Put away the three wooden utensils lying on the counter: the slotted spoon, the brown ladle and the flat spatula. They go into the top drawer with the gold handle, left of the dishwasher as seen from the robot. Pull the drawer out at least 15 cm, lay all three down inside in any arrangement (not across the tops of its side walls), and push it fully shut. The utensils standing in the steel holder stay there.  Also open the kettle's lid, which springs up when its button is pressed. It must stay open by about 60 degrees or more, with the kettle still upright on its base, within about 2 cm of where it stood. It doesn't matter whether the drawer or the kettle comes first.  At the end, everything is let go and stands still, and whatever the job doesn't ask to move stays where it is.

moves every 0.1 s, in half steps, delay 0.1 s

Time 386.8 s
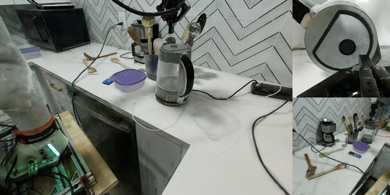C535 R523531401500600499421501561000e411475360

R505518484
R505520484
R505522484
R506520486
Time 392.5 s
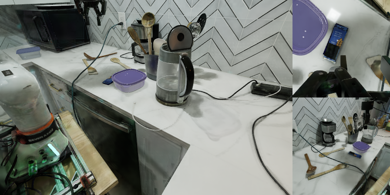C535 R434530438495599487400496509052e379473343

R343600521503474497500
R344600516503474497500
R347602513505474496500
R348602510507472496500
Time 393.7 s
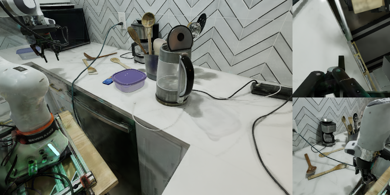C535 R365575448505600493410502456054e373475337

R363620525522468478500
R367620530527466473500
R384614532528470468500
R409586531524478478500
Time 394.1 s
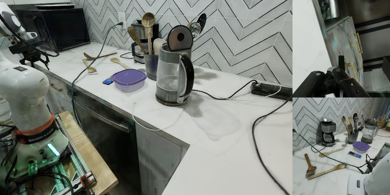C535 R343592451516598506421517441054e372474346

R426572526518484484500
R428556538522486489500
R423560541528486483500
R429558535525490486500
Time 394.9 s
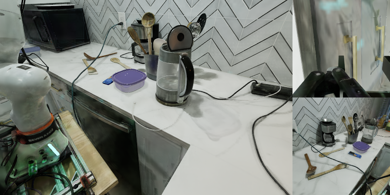C535 R322613459541580544448560440054e379484392

R426578538559486460500
R450548535542492474500
R469522533527496487500
R482500531518498496500
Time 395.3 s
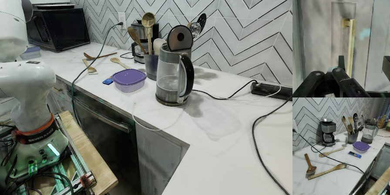C535 R313625460551558563466581452054e363500407

R489486531515498500500
R491482524513498500500
R491484518513498500500
R492488509511498501500
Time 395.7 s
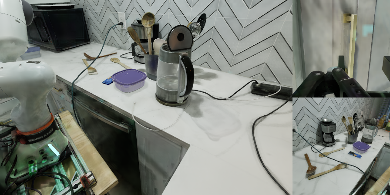C535 R312626463552556565467583455054e361503408

R495494504506498500500
R496496501
hold
hold
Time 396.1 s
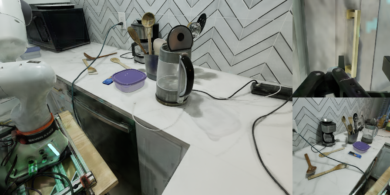C535 R311625464551554567467584457054e360504408

hold
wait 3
R512514519500500500494
R523530541500500500494
R532546561500500500489
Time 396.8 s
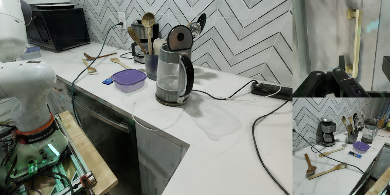C535 R312625466552553568468585458051e360504408

R535564571498500501494
R531570566495500504492
R526572557493500504500
R521564546493500504500
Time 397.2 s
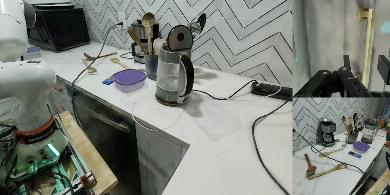C535 R318630476552550569469586460041e361507411

R516556537493500504500
R512548530493500504500
R510542524493500504500
R503534516495498504500
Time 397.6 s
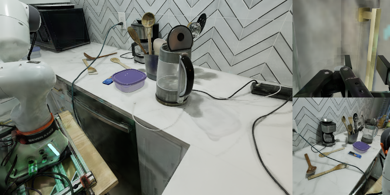C535 R322635482552551568469586460039e362510414

R499528509495498504500
R494524502495498504461
R494522500493500504461
R494522500493500504463
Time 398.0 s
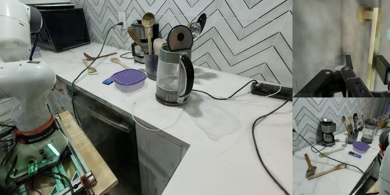C535 R323637483552551569469586460032e363512415

R499512504496500501473
R502504508498500501482
R503498510500502500488
R503500510500502500488
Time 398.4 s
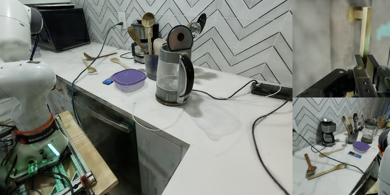C535 R322639482551553568468585458012e362513416

R503500510500502500488
R503500510
R503500510
R503500510
R503500510
R484498482
R463498457
R437498421
R412498389
R394498366
R387498355
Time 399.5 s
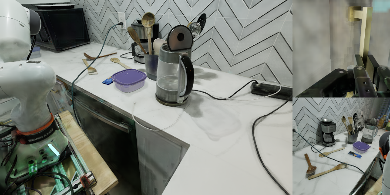C535 R317639475551553568468585458012e359514415

R387498355
R391498361
R401498374
R409498386
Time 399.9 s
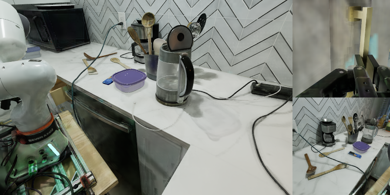C535 R302639456551553568467585459012e349516410

R423498403
R434498416
R442498428
R446498435
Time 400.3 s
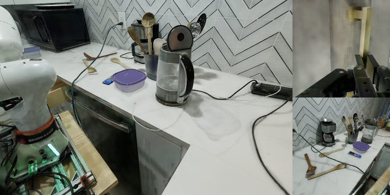C535 R293639444551553568467585459012e342518406

R460498452
R468498466
R478498478
R482498483
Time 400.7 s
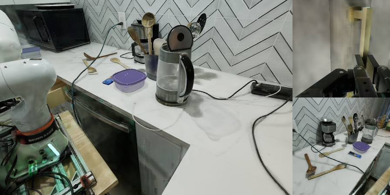C535 R289639438551552568468585459012e338520404

R482498483
R482498483
R482498483
R482498483
R488498489496500501525
R492498496496500501525
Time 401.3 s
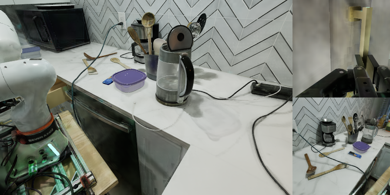C535 R289639438551552568468585459012e338520404

R481486481496500501525
R474474464497500499516
R480462452480508510507
R493452446465516522500
